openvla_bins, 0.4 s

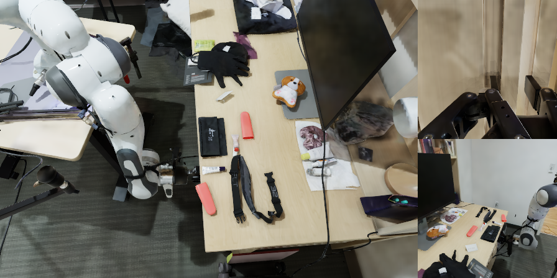R 26 146 1082, 99 1 11, 10 -45 -89, 36. Camera 919, 0 -45 -89

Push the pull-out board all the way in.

137 127 128 128 128 128 90
